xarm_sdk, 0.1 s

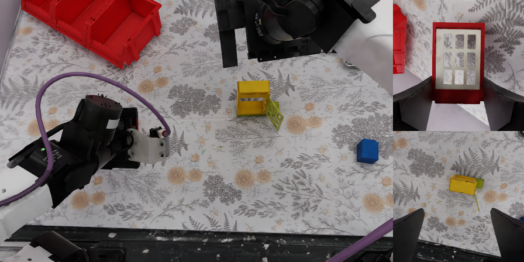R 333 -60 240, 54 15 -83, 18 -98 -6, 90. L 265 243 79, 58 -4 -81, -81 2 -58, 64. Camera 7 -2 705, 37 8 -92, 2 -100 -8
right.set_servo_cartesian([332.5, -60.0, 239.7, -176.0, -33.7, 8.3])
right.set_gripper_position(845)
left.set_servo_cartesian([264.7, 243.2, 79.3, -144.4, -1.1, -92.4])
left.set_gripper_position(599)

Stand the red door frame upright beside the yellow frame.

right.set_servo_cartesian([332.5, -60.0, 239.7, -176.1, -33.6, 8.3])
right.set_gripper_position(849)
left.set_servo_cartesian([272.4, 224.7, 93.5, -145.7, 12.2, -98.6])
left.set_gripper_position(569)
